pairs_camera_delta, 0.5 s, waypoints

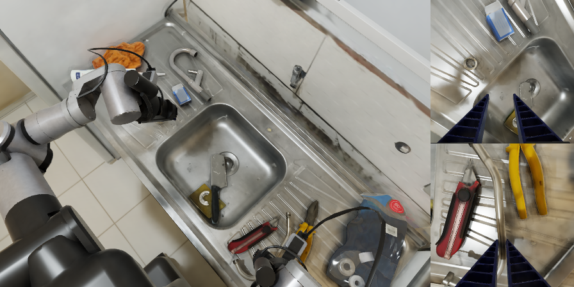R 159 338 806, 14 15 98, 79 58 -20, 14. L -146 -77 897, 23 7 97, 97 -8 -23, 39. Camera 925, 0 -36 -93

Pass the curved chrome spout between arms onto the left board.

R: position x=+0 y=-70 z=-46 rotation rx=+16.5 ry=-25.4 rz=+7.8 grip=-14 | L: position x=+72 y=+57 z=-46 rotation rx=-6.2 ry=+27.4 rz=-4.9 grip=-1
